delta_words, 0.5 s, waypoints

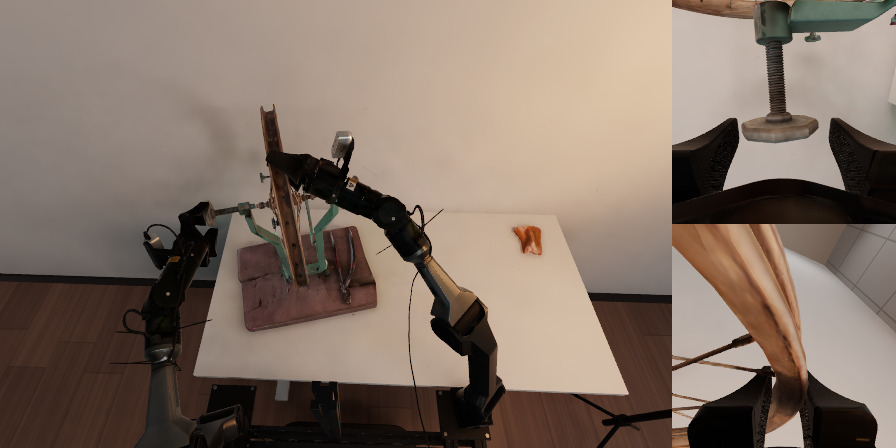R -118 441 444, -91 -29 31, 14 -90 -41, 18. L -307 637 454, 9 21 97, -2 98 -21, 74. Camera 1041, -2 82 57, 100 2 0

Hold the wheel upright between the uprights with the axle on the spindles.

R left 2 up 4 away 1 tipnear 1 close 18 L right 0 tipaway 0 close 1
